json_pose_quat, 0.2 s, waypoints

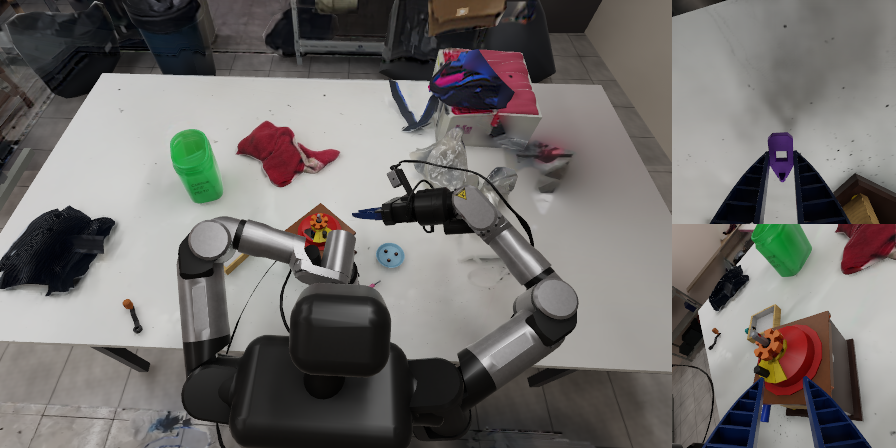R 448 -66 227, 19 88 -44, 68 -44 -59, 33. L 262 -30 56, 4 -5 -100, 18 98 -5, 19. Camera -130 -32 1051, 55 3 -83, 5 -100 0
{"right": {"position": [0.448, -0.066, 0.227], "rotation": [0.454, -0.805, -0.268, -0.272], "gripper": 0.033}, "left": {"position": [0.262, -0.030, 0.056], "rotation": [0.023, 0.091, 0.995, -0.025], "gripper": 0.019}}

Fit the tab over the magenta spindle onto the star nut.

{"right": {"position": [0.447, -0.070, 0.226], "rotation": [0.472, -0.810, -0.223, -0.266], "gripper": 0.034}, "left": {"position": [0.261, -0.024, 0.072], "rotation": [0.049, 0.064, 0.996, -0.047], "gripper": 0.000}}
